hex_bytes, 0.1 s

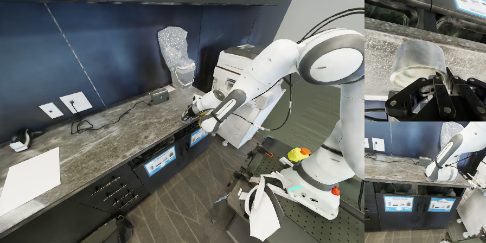R 10 570 608, -50 79 36, -59 -1 -81, 14. Camera 637, 0 70 71, 100 0 0

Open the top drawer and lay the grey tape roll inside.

80B7FD725800800800FFE
